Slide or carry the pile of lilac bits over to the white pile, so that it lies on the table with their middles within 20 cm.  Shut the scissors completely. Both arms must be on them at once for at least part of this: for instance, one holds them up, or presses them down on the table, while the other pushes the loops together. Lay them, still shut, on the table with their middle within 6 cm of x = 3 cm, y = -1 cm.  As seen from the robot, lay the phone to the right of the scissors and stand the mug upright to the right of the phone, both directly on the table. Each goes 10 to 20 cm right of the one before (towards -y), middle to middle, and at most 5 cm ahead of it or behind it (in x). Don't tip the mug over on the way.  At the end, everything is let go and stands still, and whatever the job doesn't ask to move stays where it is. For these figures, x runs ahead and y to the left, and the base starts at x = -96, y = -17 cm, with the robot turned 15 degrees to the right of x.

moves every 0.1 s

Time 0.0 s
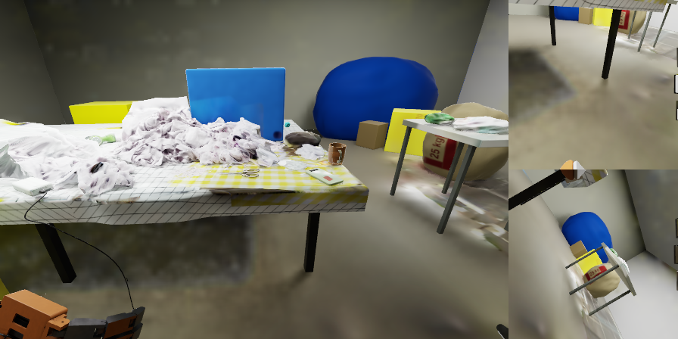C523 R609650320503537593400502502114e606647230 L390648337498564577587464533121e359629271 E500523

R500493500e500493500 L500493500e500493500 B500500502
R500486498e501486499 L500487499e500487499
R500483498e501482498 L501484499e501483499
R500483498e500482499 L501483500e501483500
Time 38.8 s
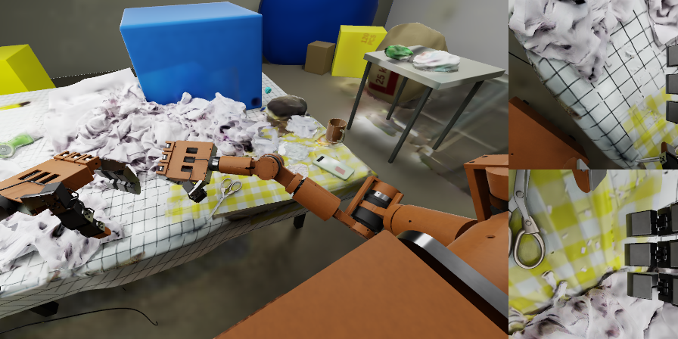C542 R446639381527593526541514410052e569626333 L404611332512594469455533583110e391625234 E471543

R465505487501506500500 L444483501499496498500
R471508490501504500500 L445484501499496498500
R479509492500503500500 L468491500
R486511495 L491496500
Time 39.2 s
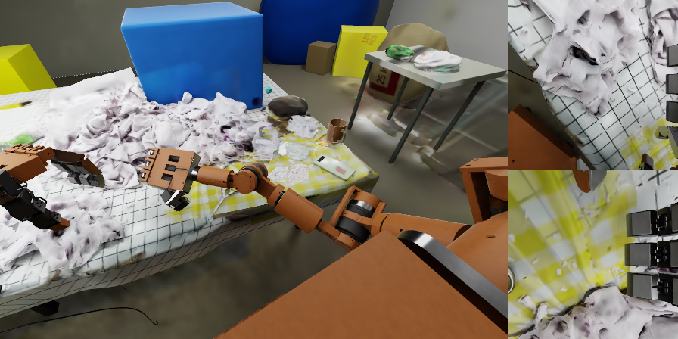C542 R435643377528593525535514407052e558626326 L385605332515594469451534580110e382620237 E471543

R493510497 L501498500
R497509499
R499505500
hold
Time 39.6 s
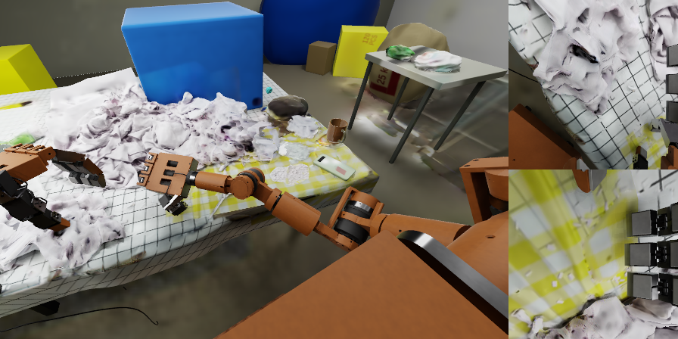C542 R433646376528593524535514407052e558626325 L386605332515594469452534580110e382620237 E471543

hold
hold
R504488501500500500512
R509476503500499500512
R521478507501497499509
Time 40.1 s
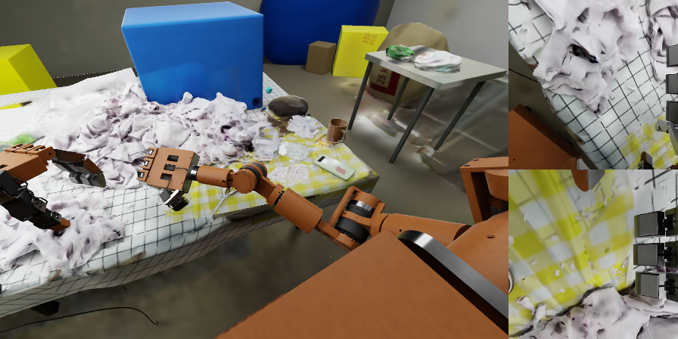C542 R436640377528593525536514408067e560626327 L386605332515594469452535580110e382620237 E471543

R531483511501496499508
R540489514501494499506
R547493516501493499507e552492532
R551495517501493499505e556490530
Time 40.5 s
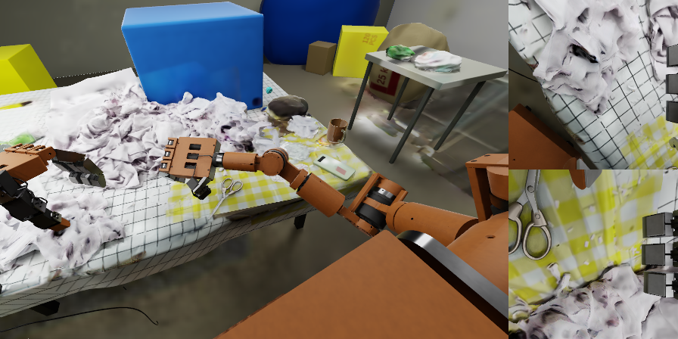C542 R454635383527592530544516412078e576624337 L386605332516594469452535580110e382620237 E471543

R553495519502493499506
R551497517501493499506
R550498516500493499507
R545499514500493499500
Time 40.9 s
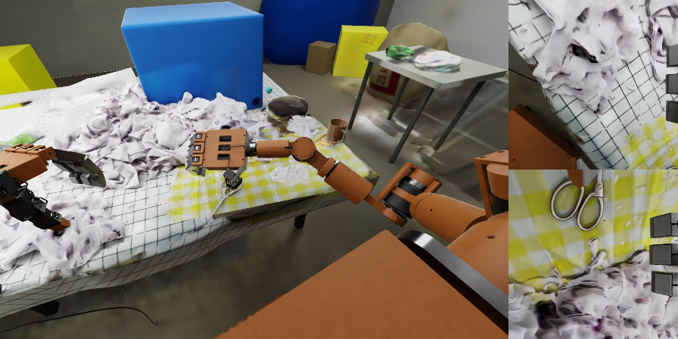C542 R475634391525590535554517418086e595621342 L386605332515594469452535580110e382620237 E471543

R540502512500494499505
R522502507
R506500501
hold
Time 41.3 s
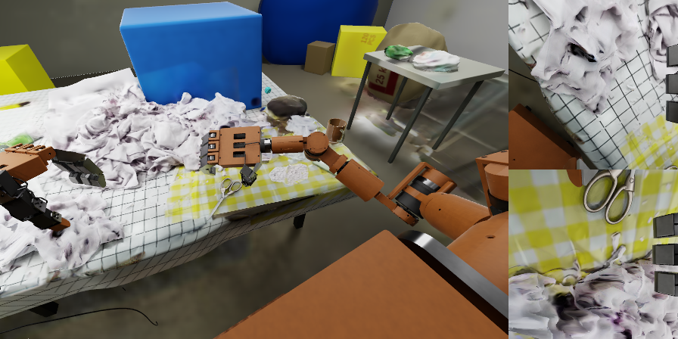C542 R483634393524590536557517420090e601621342 L386605332516594469452535580110e382620237 E471543

hold
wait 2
R498510498500499500500
R497521497500498501500
R498521497
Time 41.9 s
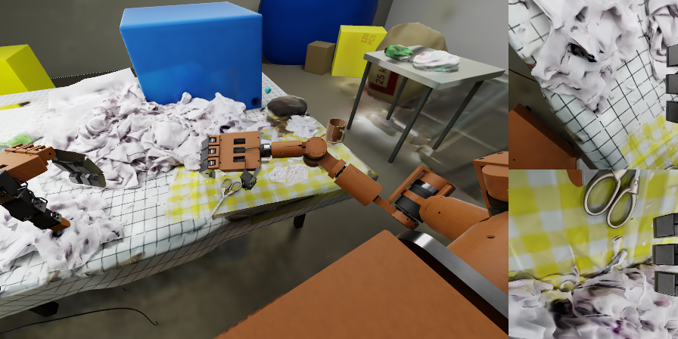C542 R482638393523590537558518421090e600622340 L386605332516594469452535580110e382620237 E471543

R499517497
R499512499
R499509500
R498505501500500500492
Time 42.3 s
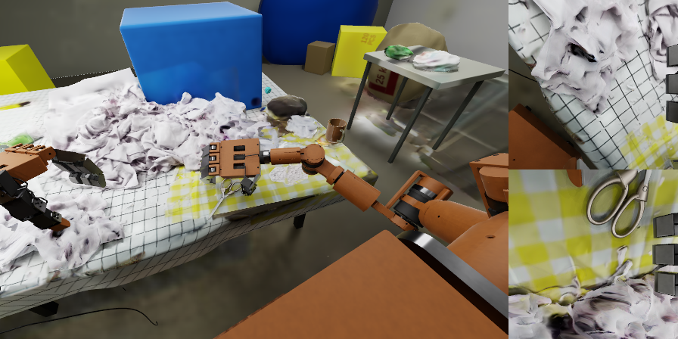C542 R482645392523590537559517421085e599624337 L386605332516594469452535580110e382620237 E471543

R498503500500500500492
R498502500500500500496
R497501501500500500494
R498501501500500500496
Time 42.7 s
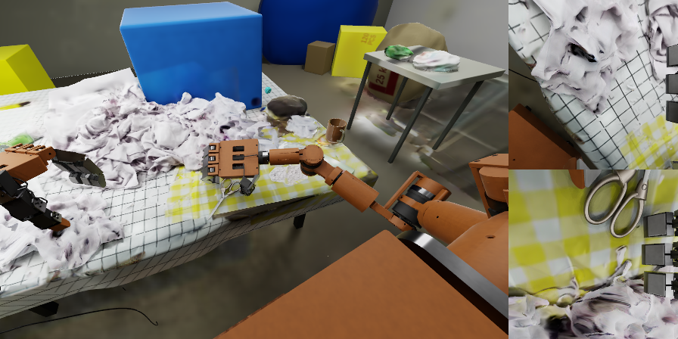C542 R481646393522590536559517421072e598625337 L386605332516594469452535580110e382620237 E471543

R498501501500500500494
R498501501500500500494
R499501500500500500491
R499501500500500500494
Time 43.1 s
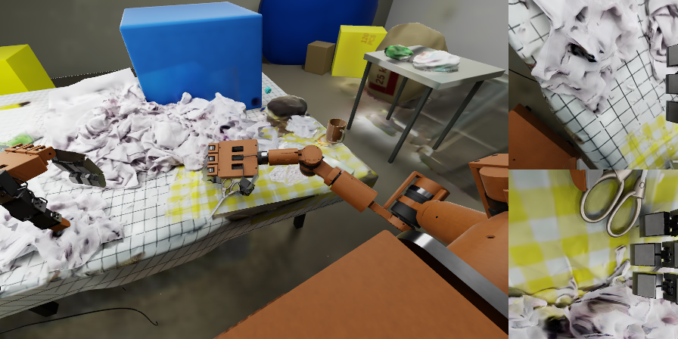C542 R480646393522590536559517421057e598625337 L386605332516594469452535580110e382620237 E471543

R499501500500500500492
hold
hold
hold
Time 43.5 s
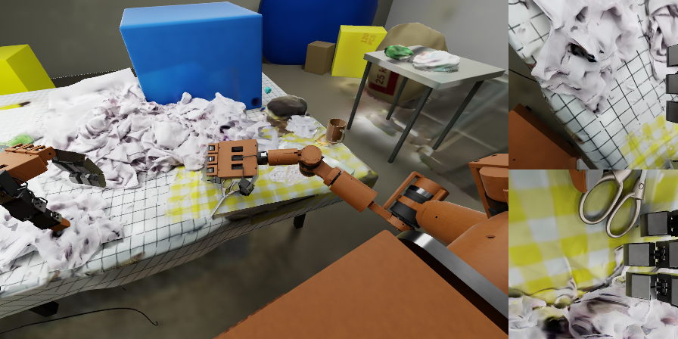C542 R480646393522590537559517421052e597625337 L386605332516594469452535580110e382620237 E471543

hold
R499496500
R498492500
R495491499
R492490498
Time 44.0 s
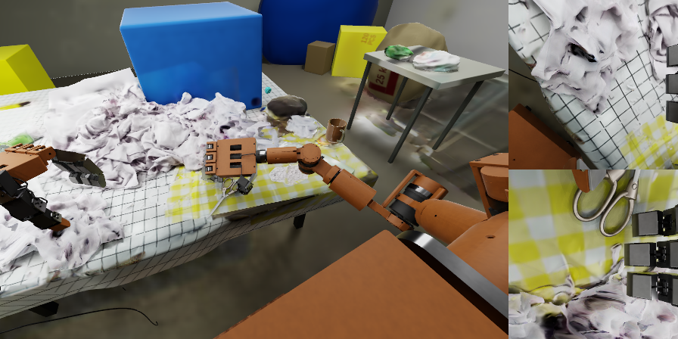C542 R479644393523590537559517421052e597624338 L386605332516594469452535580110e382620237 E471543

R490490498
R487489497
R492493498
R498498500
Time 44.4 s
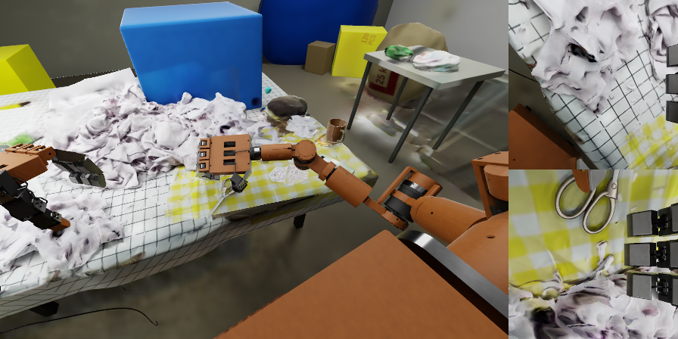C542 R475640392522590537559518421052e594623340 L386605332516594469452535580110e382620237 E471543

hold
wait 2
R509500501500502500516
R517500502500504500516
R520500503500504499517
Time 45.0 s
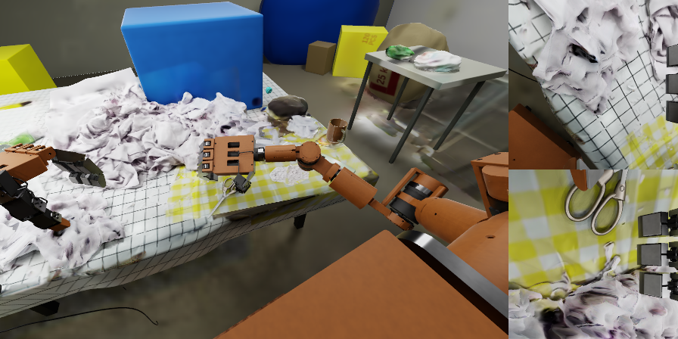C542 R479641392524590536556517419074e598623339 L386605332516594469452535580110e382620237 E471543

R521500504500504499515
R512505502
R504509501
R500509500
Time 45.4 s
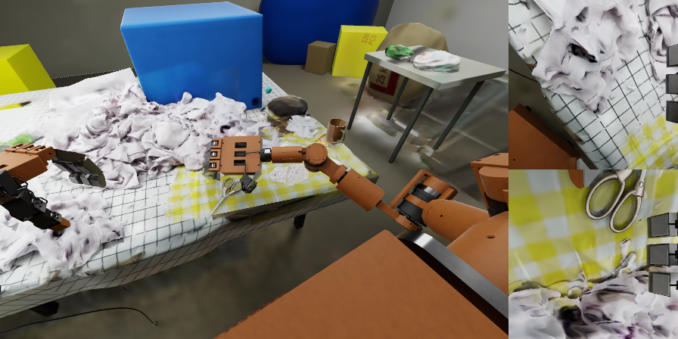C542 R484643393525590535554517417082e602624337 L386605332516594469452535580110e382620237 E471543

R500510499
R500506499
hold
hold
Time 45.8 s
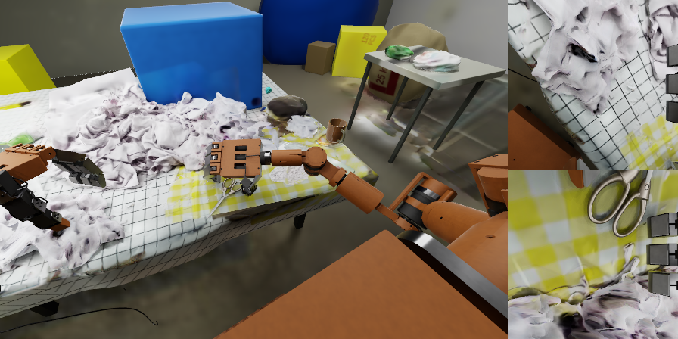C542 R484645393525590535554517418082e602625336 L386605332516594469452535580110e382620237 E471543

hold
R500500500
R500502500
hold
R500501500
R500502500
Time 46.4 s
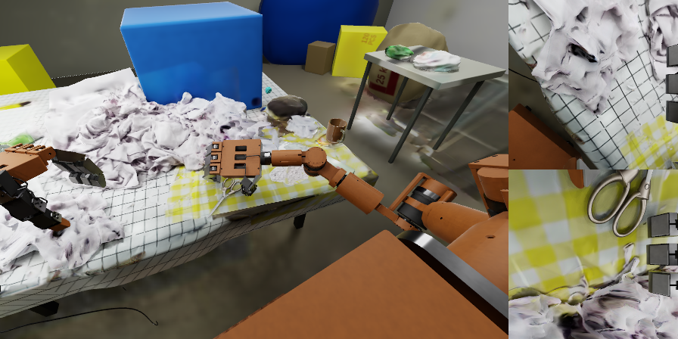C542 R483645393525590535554517417082e602625336 L386605332516594469452535580110e382620237 E471543

hold
R500502500
R500502500
R500500500
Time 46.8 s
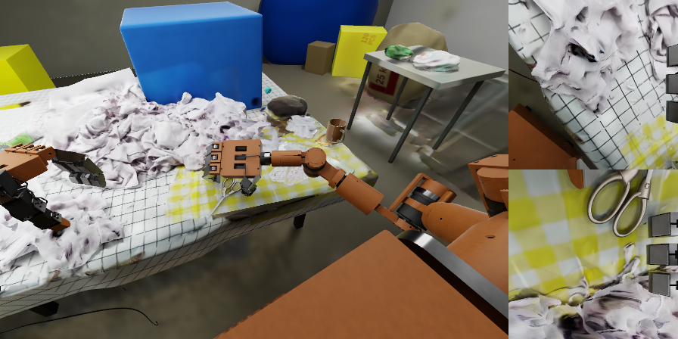C542 R483646393525591535553517417082e601625336 L386605332516594469452535580110e382620237 E471543

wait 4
R500499500
R499500500
R498501500
R498501500500500500492
